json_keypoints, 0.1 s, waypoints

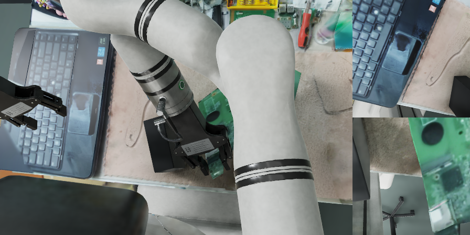R 154 -108 196, -59 -35 -73, 32 -93 19, 31. L 211 189 230, -26 -32 -91, 37 -90 21, 62. Camera 154 -196 861, 10 23 -97, 8 -97 -22
{"right": {"points": [224.3, -65.9, 284.0, 145.7, -83.8, 191.6, 161.8, -131.2, 201.1]}, "left": {"points": [241.3, 227.2, 339.6, 225.9, 151.9, 238.7, 195.2, 226.2, 221.4]}}

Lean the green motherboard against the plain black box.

{"right": {"points": [224.0, -60.0, 282.2, 149.0, -92.0, 193.5, 153.4, -111.4, 199.2]}, "left": {"points": [240.1, 226.7, 340.5, 225.4, 151.5, 239.3, 195.0, 226.5, 221.9]}}
